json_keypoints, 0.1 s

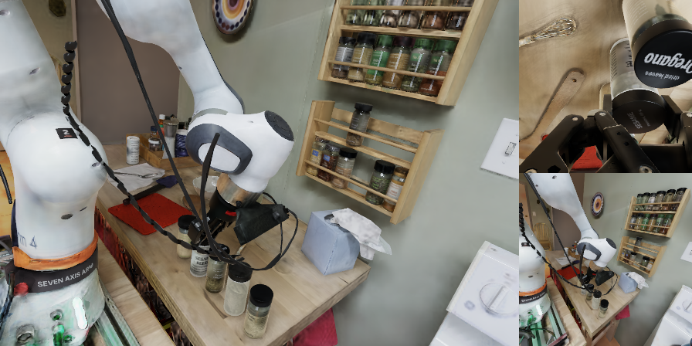R 266 -65 96, -6 41 -91, -99 -13 0, 50. Camera -99 -521 510, 70 62 -36, 70 -69 17
{"arm": {"points": [273.0, -113.5, 205.3, 300.9, -60.0, 95.8, 231.6, -69.3, 96.0]}}

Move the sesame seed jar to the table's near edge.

{"arm": {"points": [270.1, -112.4, 204.6, 277.8, -62.0, 94.9, 247.7, -66.1, 95.1]}}
